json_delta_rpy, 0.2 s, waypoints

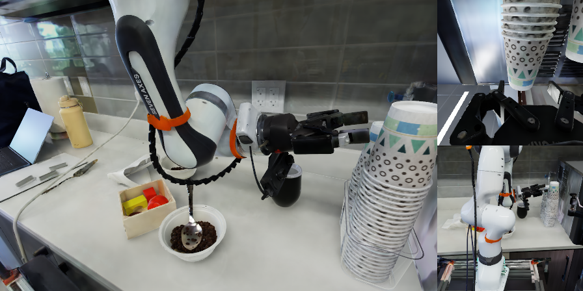R 458 -347 303, 2 -97 25, 100 3 5, 76. Camera 59 -323 425, 76 50 -41, 53 -85 -4

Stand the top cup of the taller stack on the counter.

{"arm": {"position": {"x": -1.6, "y": -11.3, "z": -0.4}, "rotation": {"roll": 0.6, "pitch": -0.4, "yaw": -0.4}}}
